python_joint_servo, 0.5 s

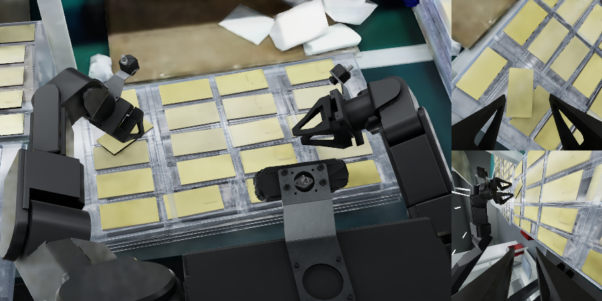R joints -27 15 8 -84 -76 -14 88, 476 -116 135, 10 87 -49, 9 -50 -86, 34. L joints 51 -17 -24 40 33 -47 -64, 609 192 65, 25 -39 -88, -75 -66 8, 73. Camera -355 150 1170, 62 -10 -78, -16 -99 0
right.servo_j([-0.464, 0.259, 0.133, -1.472, -1.330, -0.252, 1.541])
right.gripper.move(0.034)
left.servo_j([0.899, -0.291, -0.415, 0.705, 0.578, -0.826, -1.123])
left.gripper.move(0.073)

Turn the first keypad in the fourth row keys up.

right.servo_j([-0.477, 0.222, 0.168, -1.321, -1.570, -0.216, 1.527])
right.gripper.move(0.036)
left.servo_j([1.028, -0.279, -0.533, 0.440, 0.469, -1.015, -0.933])
